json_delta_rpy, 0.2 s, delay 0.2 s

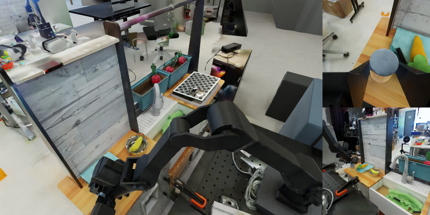R 475 279 68, 59 29 -75, 43 -90 -1, 42. Camera 164 368 676, 45 -61 -65, -80 -59 0

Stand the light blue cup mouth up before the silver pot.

{"arm": {"position": {"x": -8.0, "y": -45.6, "z": -0.9}, "rotation": {"roll": -3.3, "pitch": 9.0, "yaw": -3.2}, "grip": 0.46}}
